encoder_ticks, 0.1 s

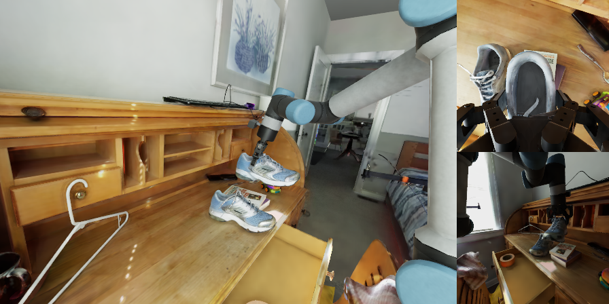R joints -218 -75 103 -127 -78 -54, 583 -218 354, 25 7 -97, 30 -95 1, 72. Camera 258 460 571, 55 -80 -24, -81 -58 10
-430,1200,3217,603,1161,1431,72

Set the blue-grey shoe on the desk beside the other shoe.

-407,1200,3220,593,1155,1465,32
